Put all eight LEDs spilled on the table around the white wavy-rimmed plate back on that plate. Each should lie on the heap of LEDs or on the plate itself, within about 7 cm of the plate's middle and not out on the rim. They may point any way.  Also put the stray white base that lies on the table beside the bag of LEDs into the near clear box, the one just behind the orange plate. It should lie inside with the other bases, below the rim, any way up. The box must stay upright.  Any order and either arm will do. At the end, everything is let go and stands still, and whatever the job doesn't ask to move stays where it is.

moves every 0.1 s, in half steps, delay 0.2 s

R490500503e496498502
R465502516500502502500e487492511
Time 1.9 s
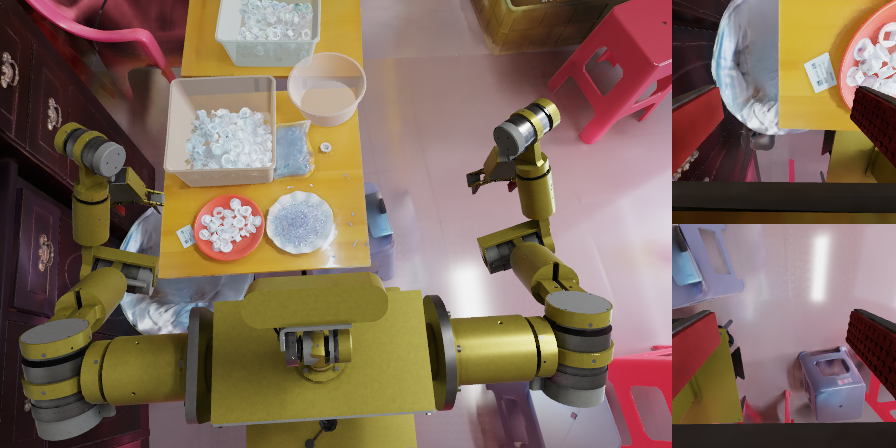C571 R603777369504600500600496506083e614747327 L381779353498600497600502508085e374749309

R430506530498504504500e475486520 L500496502
R398508535498506506500e460480527
R371508538498508506500e450474533
R354508533498510504500e444466536
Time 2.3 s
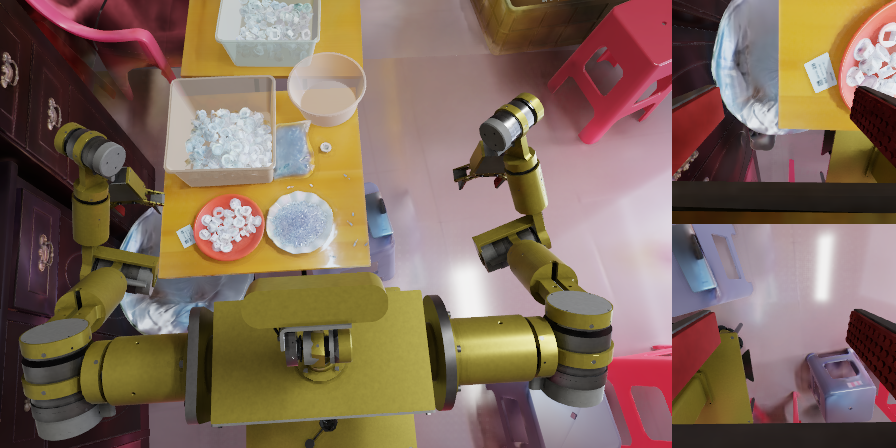C571 R588779375501600500600499503083e609744330 L381779353498600497600502508085e374749309

R344508526498512504500e440462536
R343510516498514502500e436456534
R349508506498516500500e432452532
R362508499500516498500e434450526
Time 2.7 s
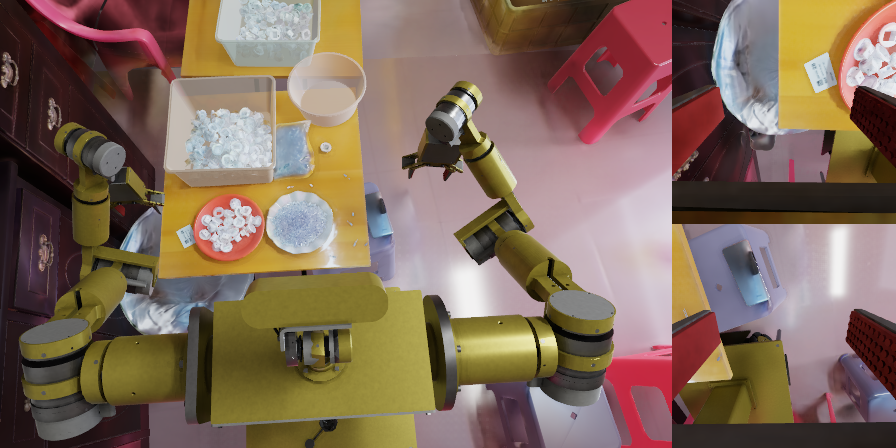C571 R554781380497600498600502492083e597737337 L381779353498600497600502508085e374749309

R380508496502516496500e438452522
R402508494502516494500e445454516
R422508495502516496500e453460511
R446506499502512496500e465470508
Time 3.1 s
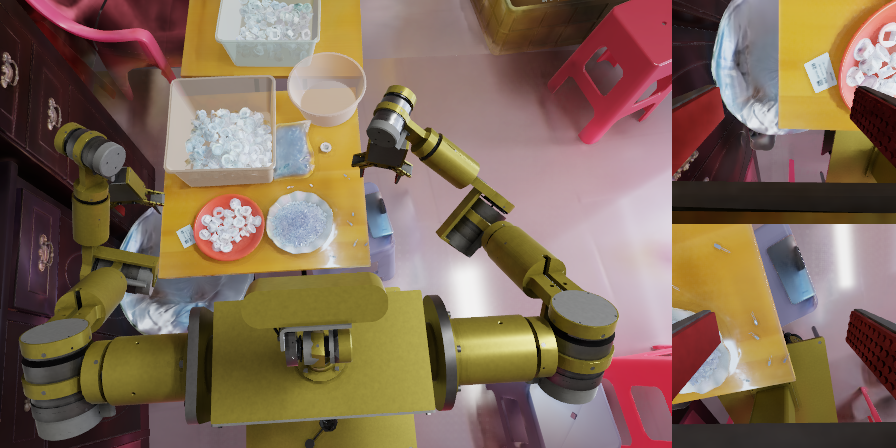C571 R527784380499600499598501479083e585728342 L381779353498600497600502508085e374749309

R472502498502508496500e480480505
R492498499e494492502
hold
R504498502
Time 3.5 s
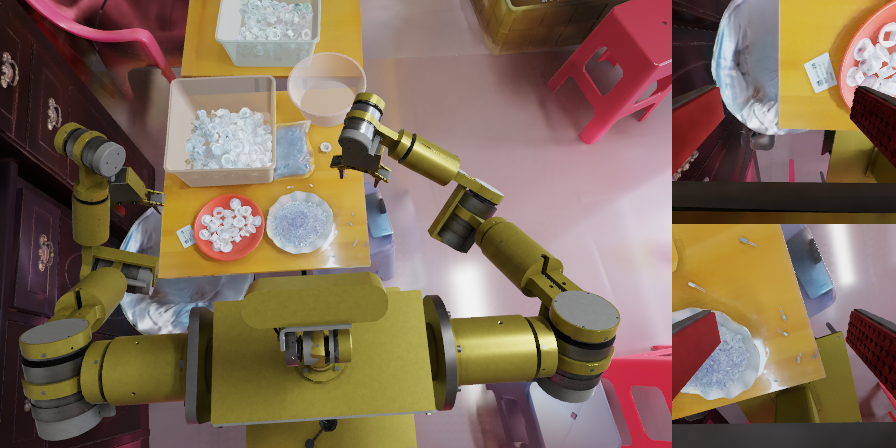C571 R519785379500600501596500473083e579723343 L381779353498600497600502508085e374749309

R504498502
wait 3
R498510496500496500485
R497522492500490500485
R497526488500488500489
R499526488502490500500
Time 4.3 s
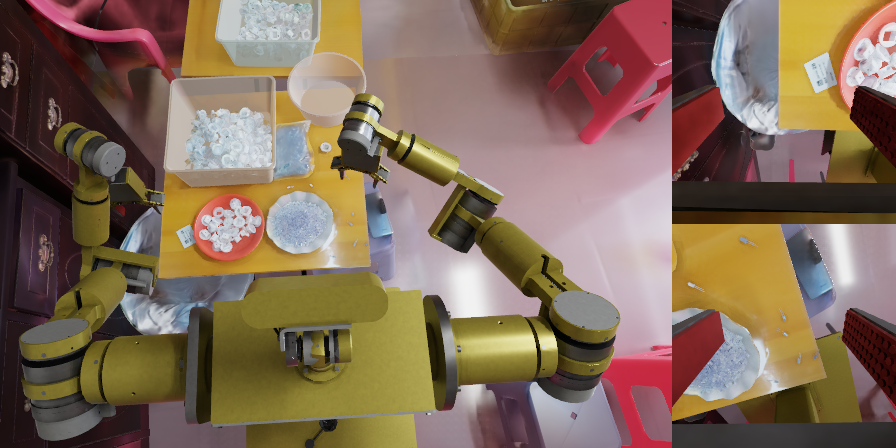C571 R518787378500600501597500476066e579724343 L381779353498600497600502508085e374749309

R499526490502490500479
R497526488500488500479
R497524488500488500485
R499524490502490500500
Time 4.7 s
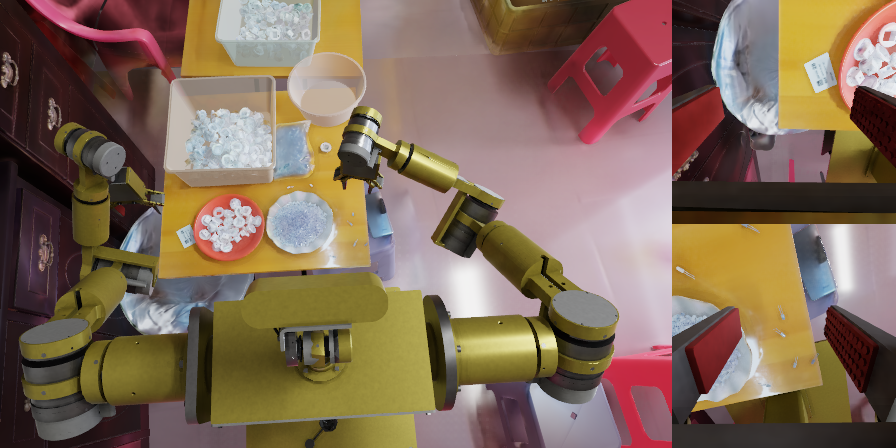C571 R518792376500600502599500484042e581728341 L381779353498600497600502508085e374749309

R499526490502490498500e497528484
R499526488500488498500e493528482
R495516490500494502500
R498516494502496500481
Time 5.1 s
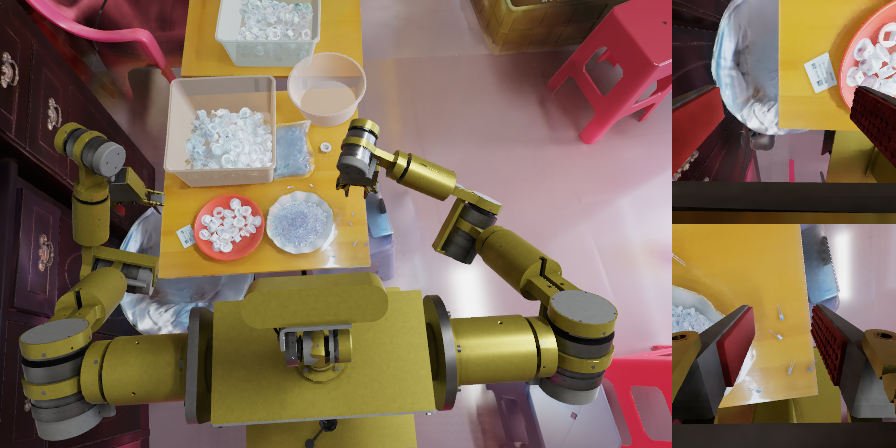C571 R517798374501600503600500493041e581732339 L381779353498600497600502508085e374749309

R499520492500492500481
R499520490500492500487
R499518492502492500500e493522484
R498518494500492500500e491524481
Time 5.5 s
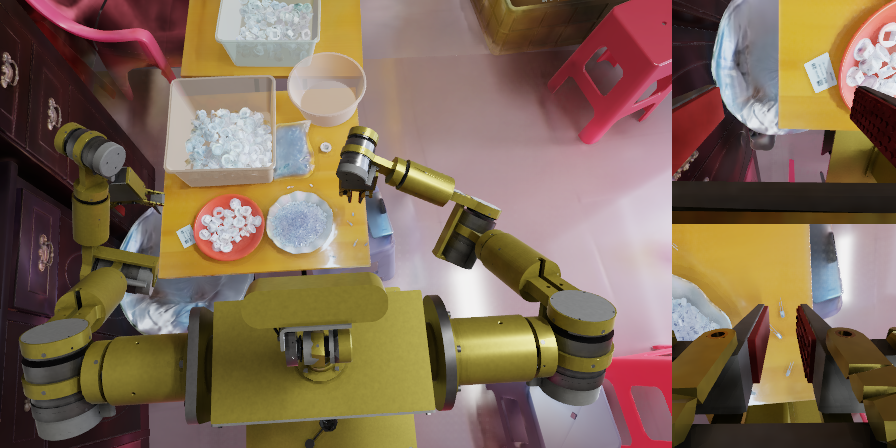C571 R517801372500600504600500497019e581735337 L381779353498600497600502508085e374749309

R497516492500494500500
R498512494
R500512494500496500500
R498512496
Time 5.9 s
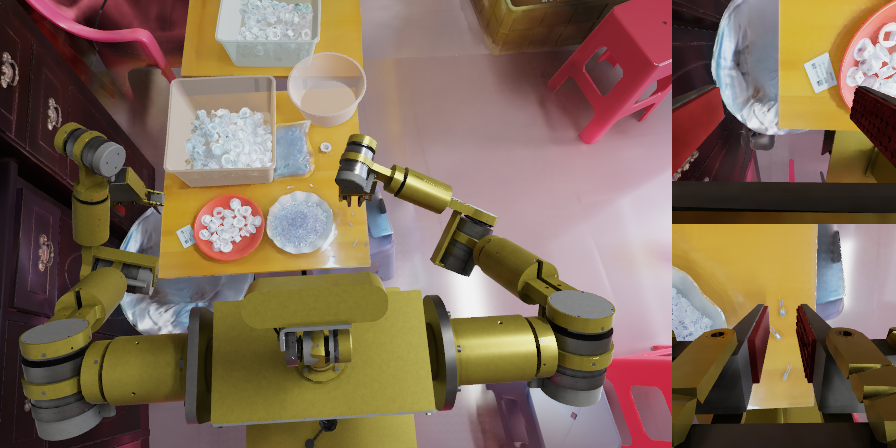C571 R516804371500600504600500502020e580739335 L381779353498600497600502508085e374749309

R498510496500496500500e493514488
R500506498e491514485
R498506498500498500500
R500508498500496500500
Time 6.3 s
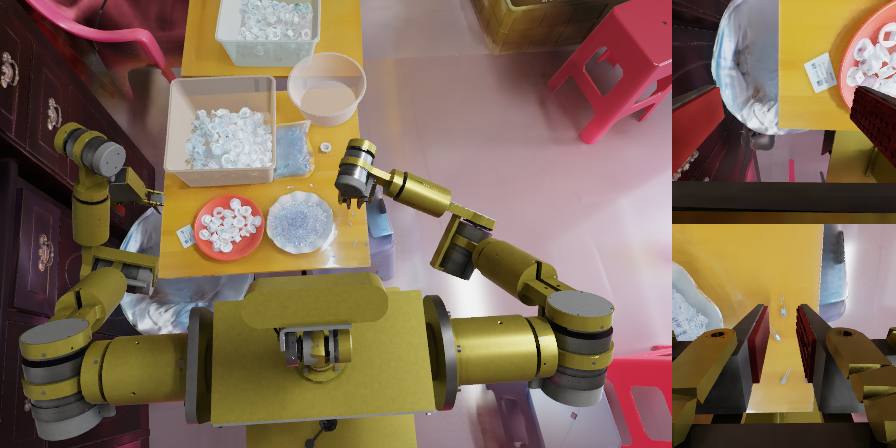C571 R516807370499600505600500505020e580741333 L381779353498600497600502508085e374749309

R500508498
R500506498500496500500
R500506498
R500506500502498500500e493510490
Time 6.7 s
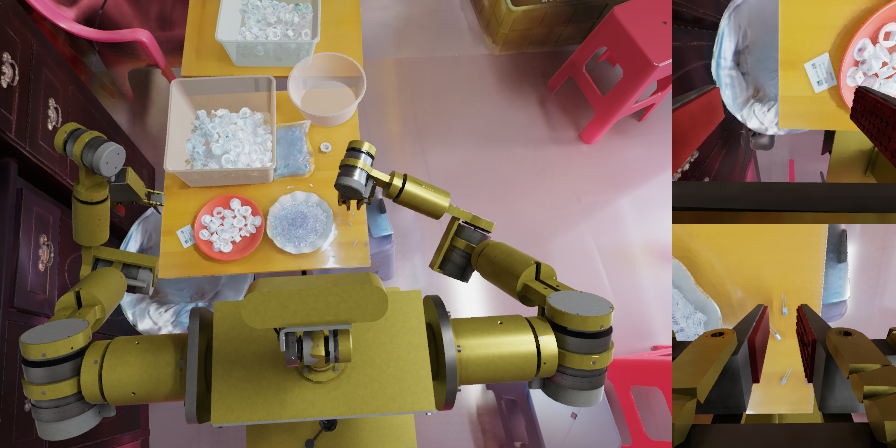C571 R516808370499600505600500508020e580742332 L381779353498600497600502508085e374749309

R500506500e493512490
R498506498500498500500
R500504500
R500504500500498500500
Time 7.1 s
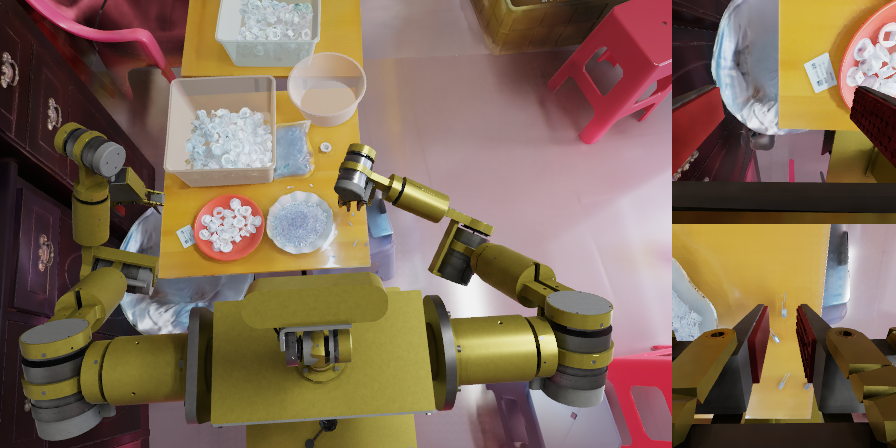C571 R516809370499600506600500509020e580743331 L381779353498600497600502508085e374749309

R500504498500496500500
R500504498
R500504500
R500504500500498500500
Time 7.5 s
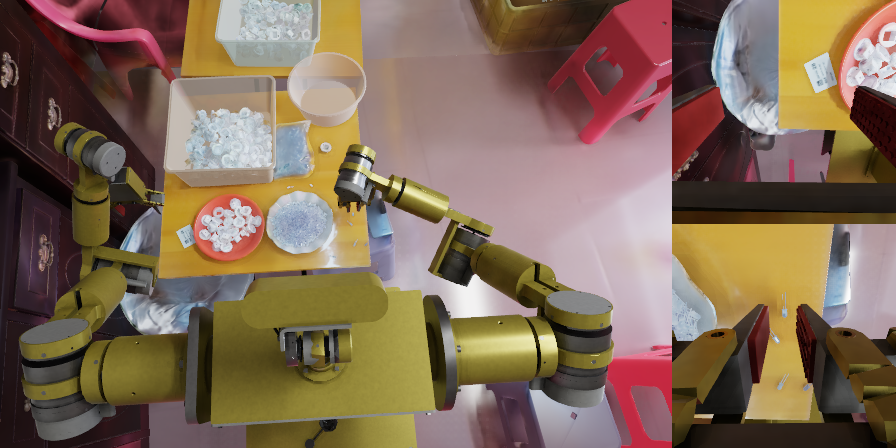C571 R516810369499600506599500511020e580744330 L381779353498600497600502508085e374749309

R500506500e493508490
R502504500500498500500e493510490
hold
hold
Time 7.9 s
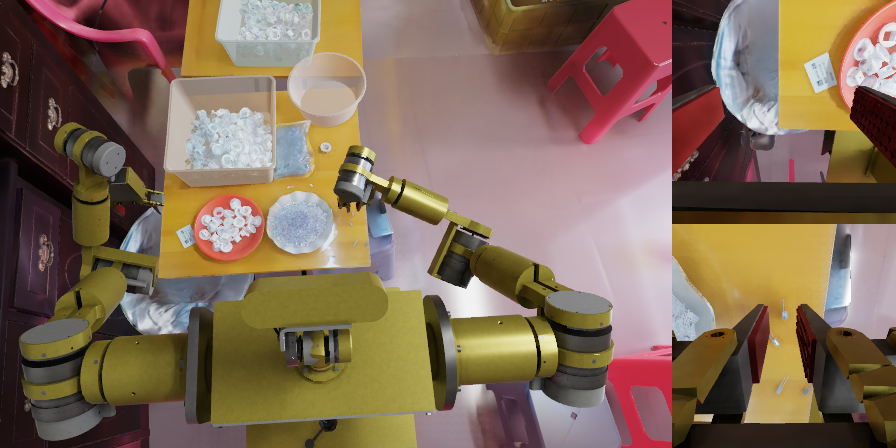C571 R516811370499600506599500512020e579745330 L381779353498600497600502508085e374749309

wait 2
R500506500
R502510500
R502510498
R502510500
R502508500
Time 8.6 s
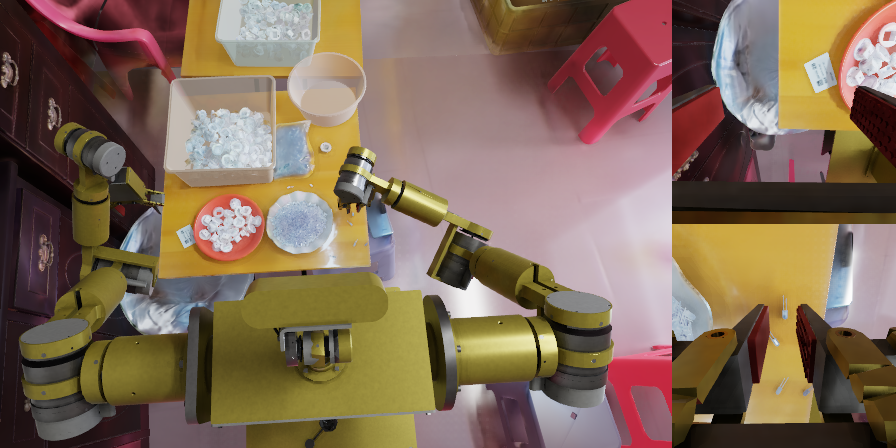C571 R516812369499600506599500512020e579745329 L381779353498600497600502508085e374749309

R502506500
R500506500
R500506500
R500506500
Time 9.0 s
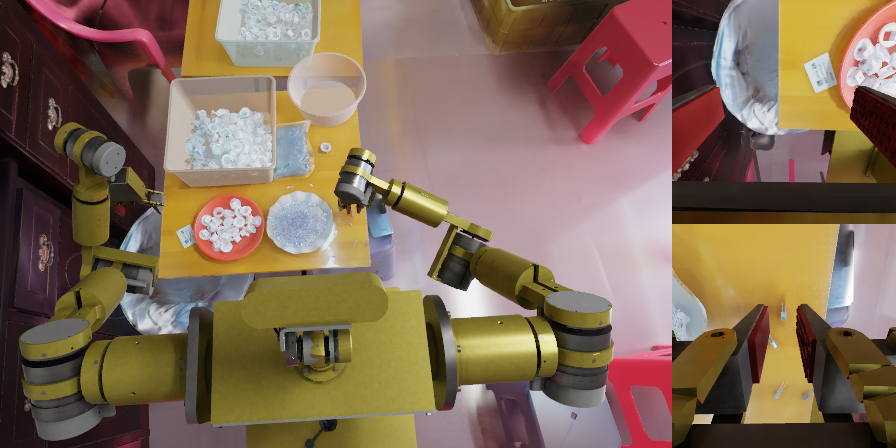C571 R516814369499600506599500512020e580746329 L381779353498600497600502508085e374749309

R500506500
R502504500
R502504500
R500506500e493506492
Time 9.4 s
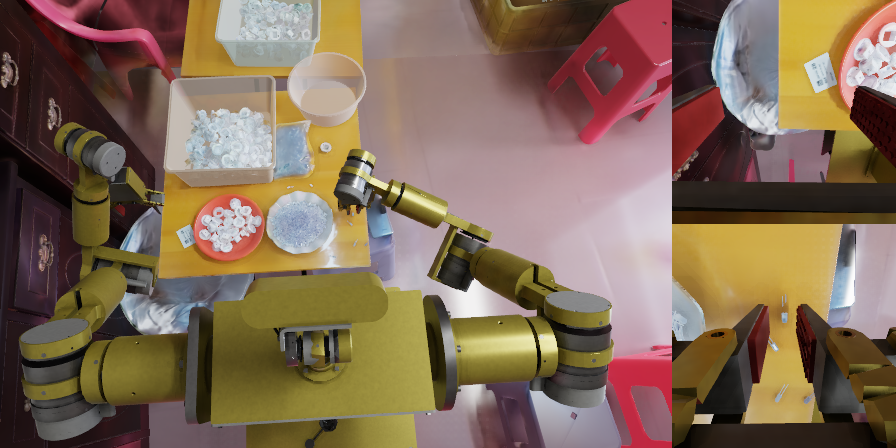C571 R516815369499600506599500512020e579746328 L381779353498600497600502508085e374749309

R500506500e491506491
R498504498
R500504500
R500506500
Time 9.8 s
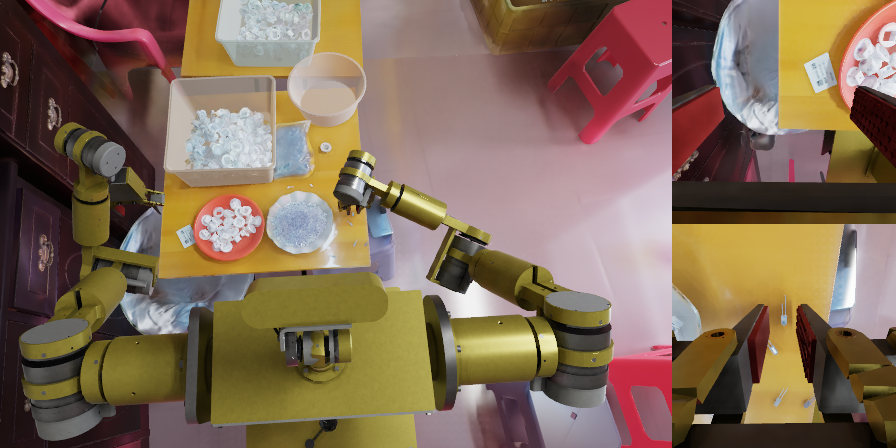C571 R516816370499600506599500512020e579747327 L381779353498600497600502508085e374749309

R500504500
R500504500
hold
hold
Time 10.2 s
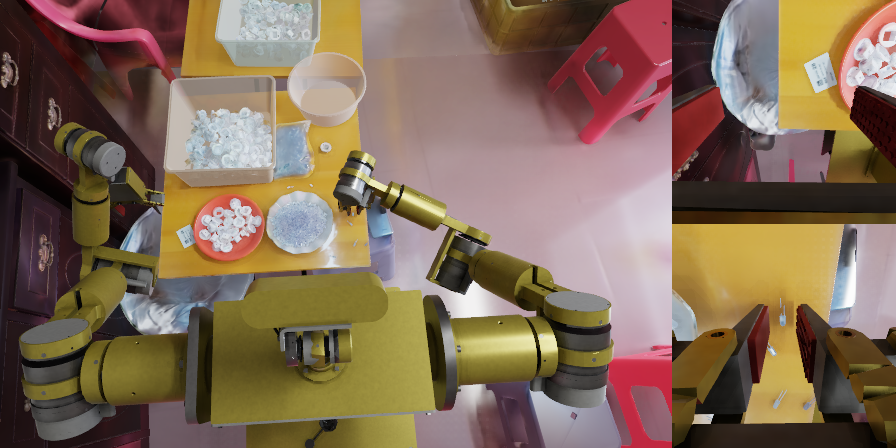C571 R516817370499600506599500512020e579747327 L381779353498600497600502508085e374749309

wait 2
R500508502
R500514502
R502512502
R502508500
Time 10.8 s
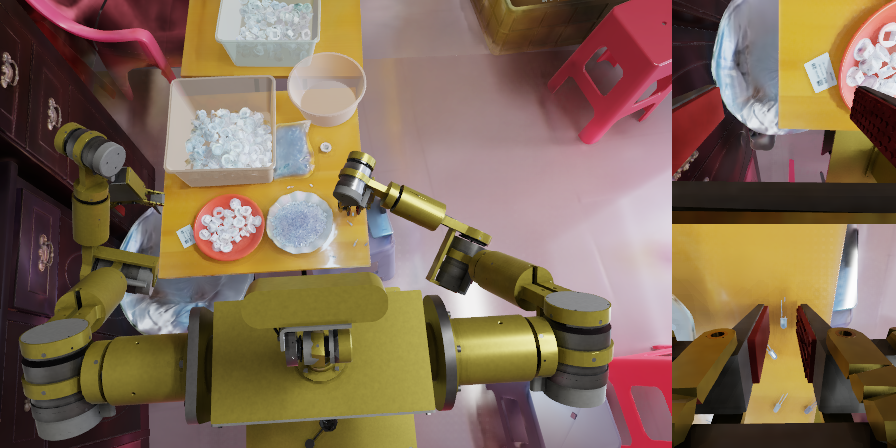C571 R516818370499600506599500512020e579748327 L381779353498600497600502508085e374749309

R500506500
R500506500
R500504500
R500504500
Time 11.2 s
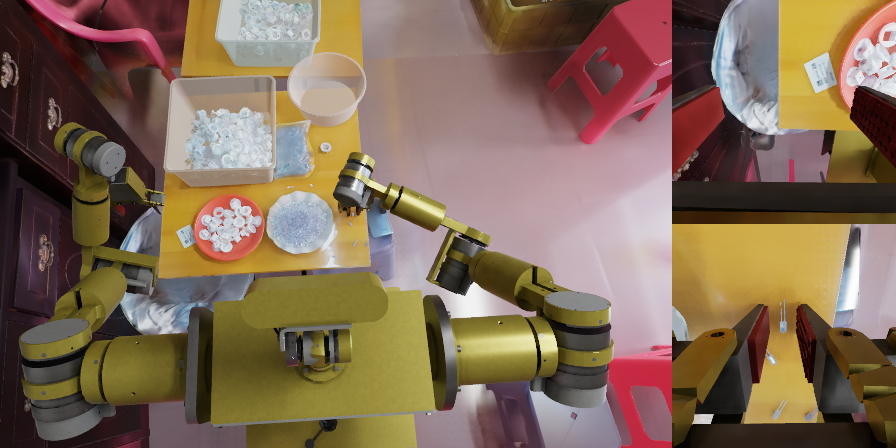C571 R516820370499600506599500512020e579748326 L381779353498600497600502508085e374749309

R500502500500500498495
R500500500500500498495
R500500500500500500494
R500500500500500500494
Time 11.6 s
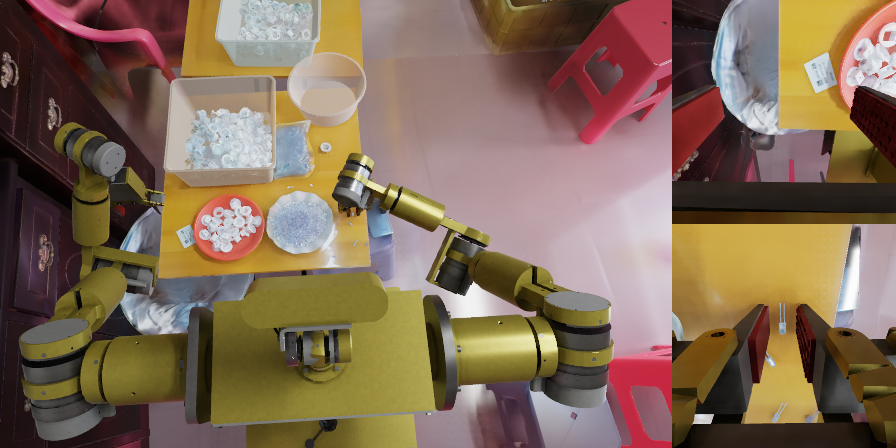C571 R516821370499600506599500512016e579748326 L381779353498600497600502508085e374749309

R500500500500500500495
R500500500500500500495
R500500500500500500495
R500500500500500500495
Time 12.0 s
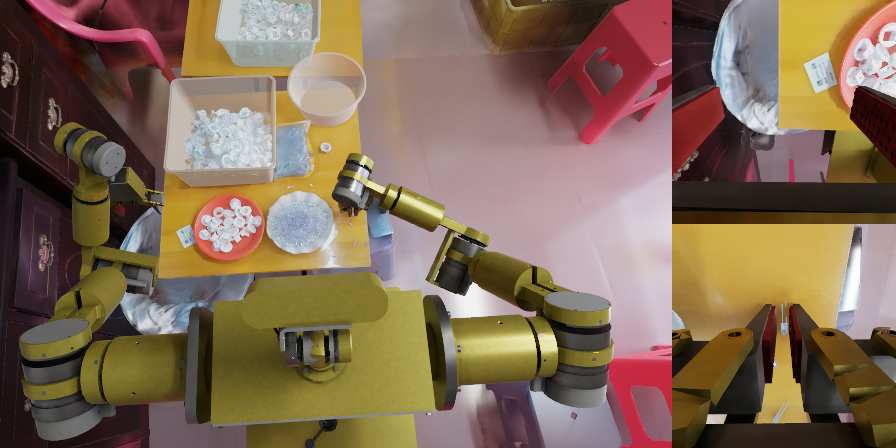C571 R516821370499600506599500512007e579748326 L381779353498600497600502508085e374749309

hold
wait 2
R498492500500500500507
R494482498
R490478497
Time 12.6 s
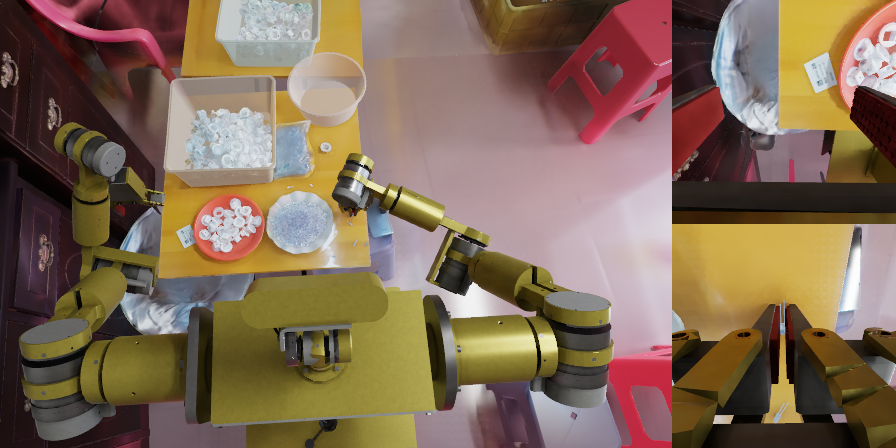C571 R516820370500600506599499512003e578748327 L381779353498600497600502508085e374749309

R488476497
R488474495
R492482497
R492484499
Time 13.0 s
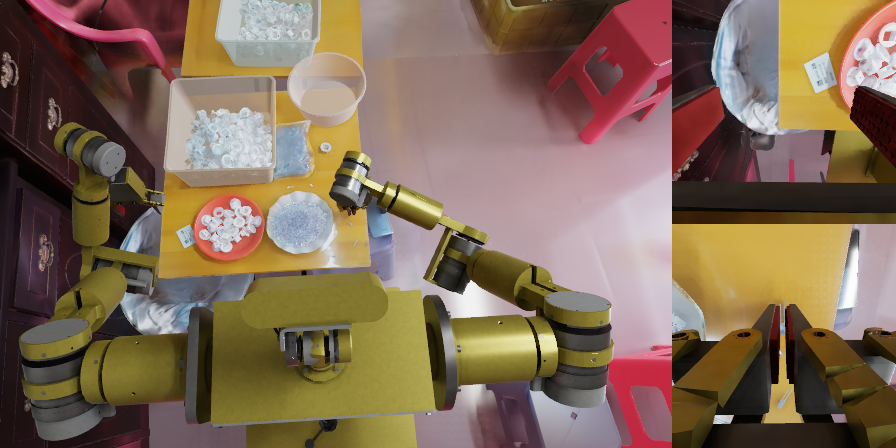C571 R514815369500600506599499513003e577746327 L381779353498600497600502508085e374749309

R490478497
R488474495
R492482497
R498494500
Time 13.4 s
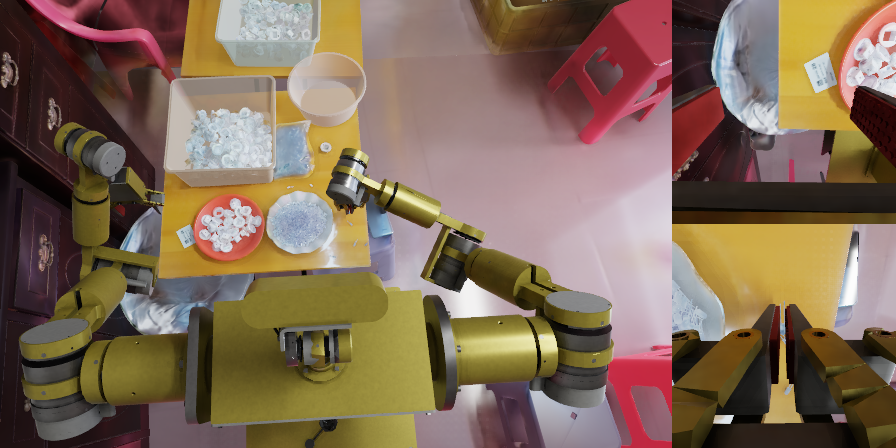C571 R512811368500600506599499513003e575745328 L381779353498600497600502508085e374749309

hold
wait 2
R454500493500488506500e486492501
R361498475501464522500e458474505
R302490457500450534500e442462504
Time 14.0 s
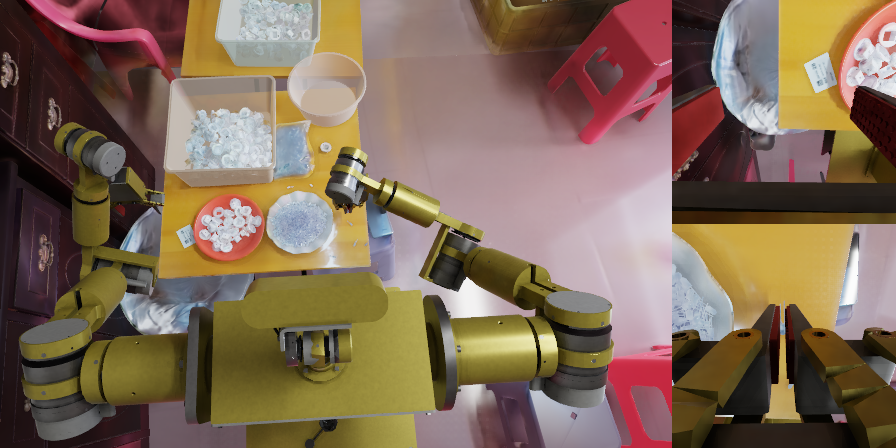C571 R508810368497600505599502516003e572743328 L381779353498600497600502508085e374749309

R346486460500462526500e452468503
R439492482501486510500e480484501
R492498497
hold
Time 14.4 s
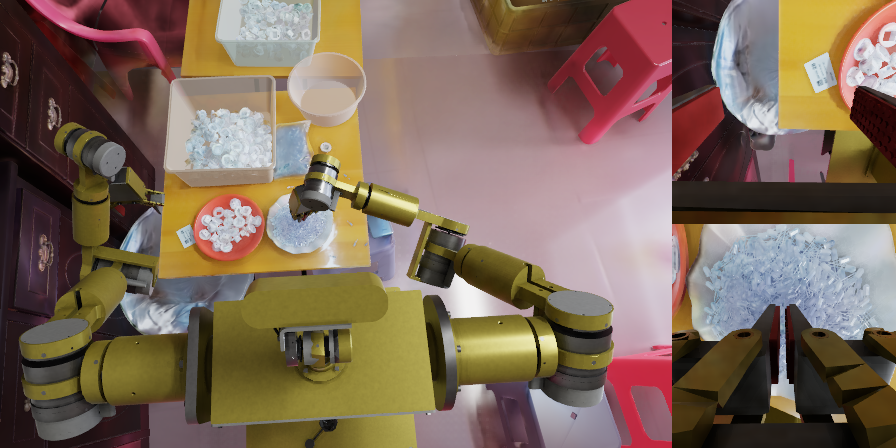C571 R477808361478597503589519541003e565738329 L381779353498600497600502508085e374749309

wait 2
R500506500
R500512502
R500508500
R500508498
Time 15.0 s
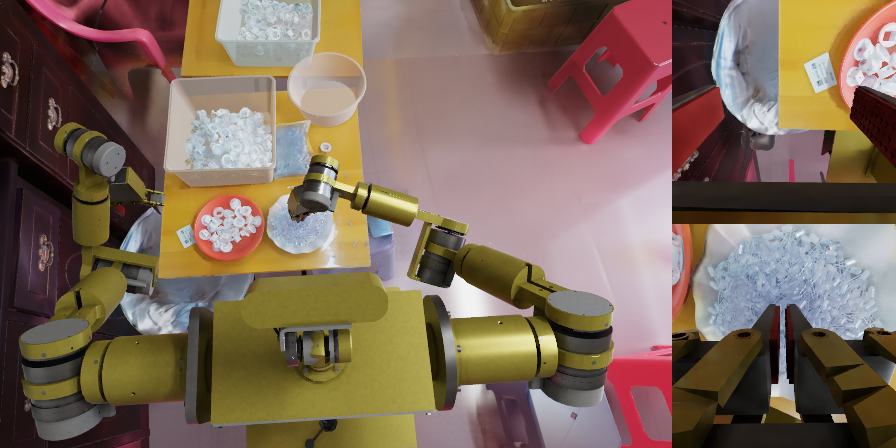C571 R478809361478598503589519541003e565738329 L381779353498600497600502508085e374749309

R500510500
R502508500
R500502500500500498515e493506492
R500498500500500498515e491504491
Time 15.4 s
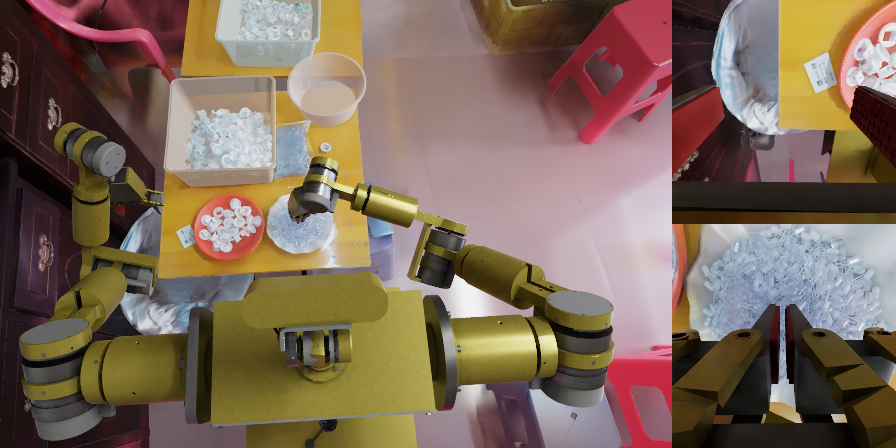C571 R478811361478598503589519541003e564738329 L381779353498600497600502508085e374749309

R500490498500500500511
R504488500
R506484500
R508480501
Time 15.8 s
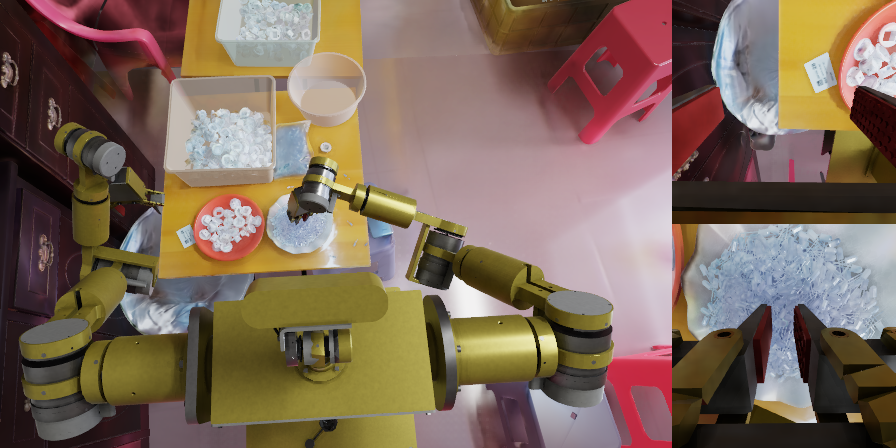C571 R478810361479598503589518542016e564738328 L381779353498600497600502508085e374749309

R504488500
hold
hold
hold
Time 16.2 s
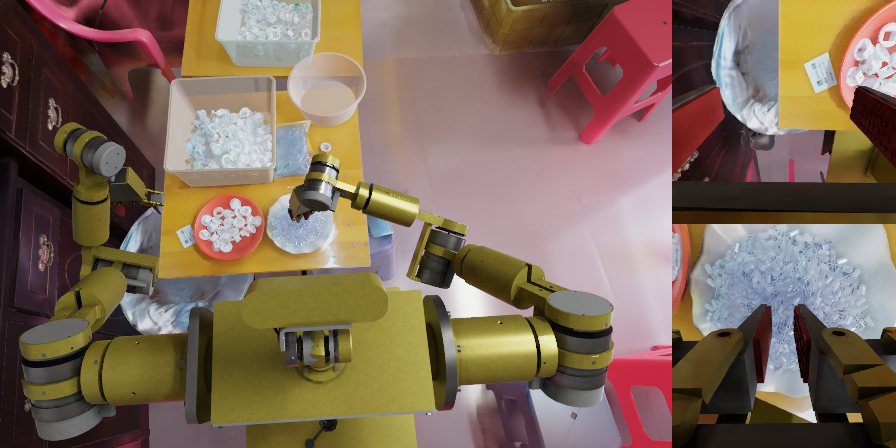C571 R479807361479598503589518542016e565739329 L381779353498600497600502508085e374749309

R520504501500494496500e510506501
R572512503503482488500e526520498
R622518504503470480500e544532495
R646518503500464474500e551534493
R636512501500468476500e547528493
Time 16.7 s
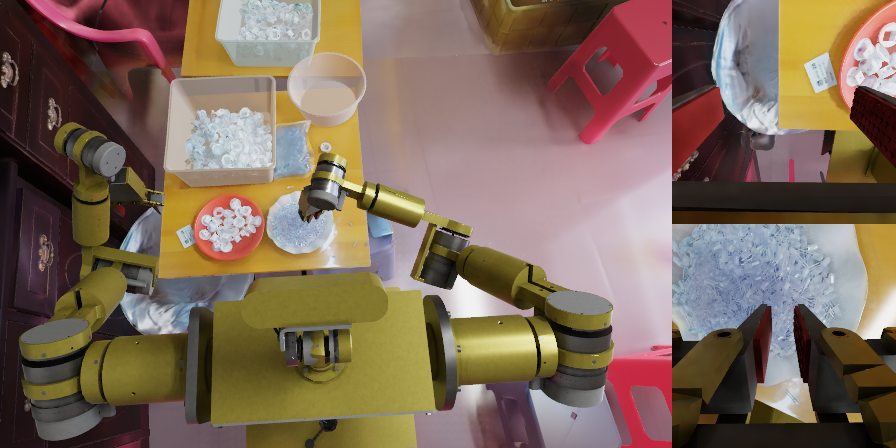C571 R494809361488599502584509554016e570742328 L381779353498600497600502508085e374749309

R588506498499482486500e534520494
R534502498498494494500e514508497
R506500500
hold
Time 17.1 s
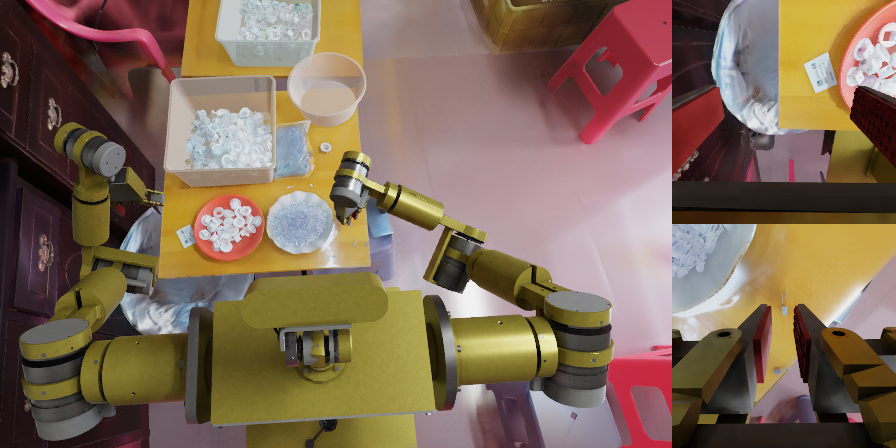C571 R514810361500600500574500567016e577746327 L381779353498600497600502508085e374749309

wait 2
R500512500
R502522500
R502526500
R502528500
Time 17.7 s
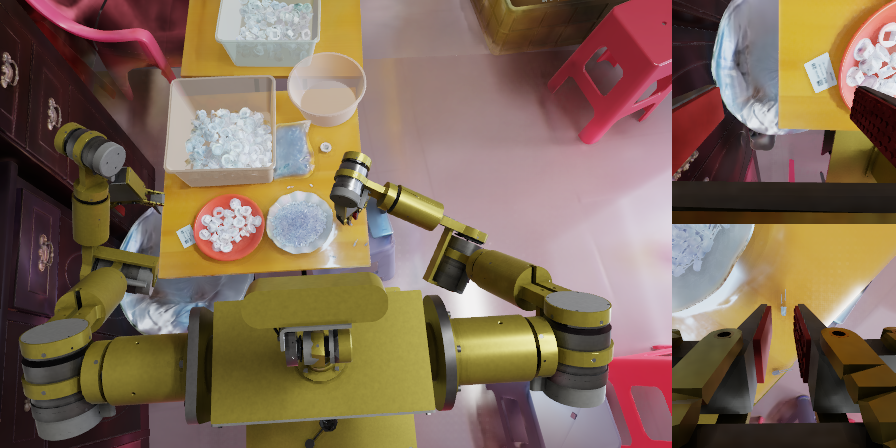C571 R514812361500600500574500567016e577747327 L381779353498600497600502508085e374749309

R502524500e514504501
R500520500e514502503
R502518500
R502514498
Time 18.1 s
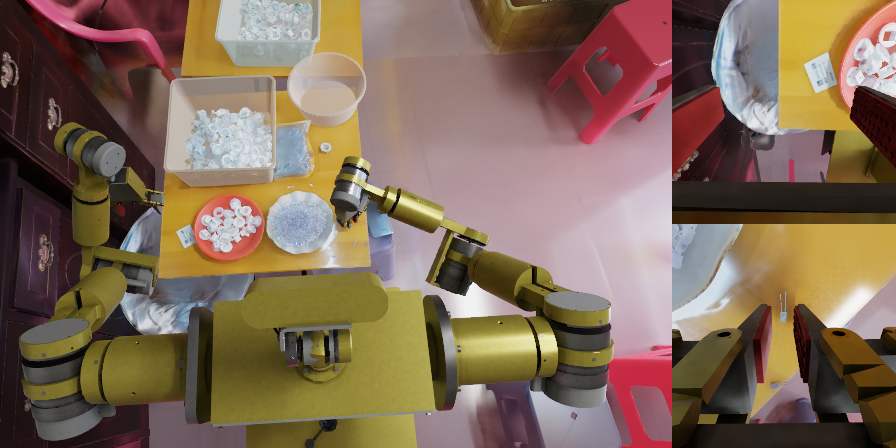C571 R514818362500600500574500567016e578748326 L381779353498600497600502508085e374749309

R502508500
R500506500
R500506500
hold
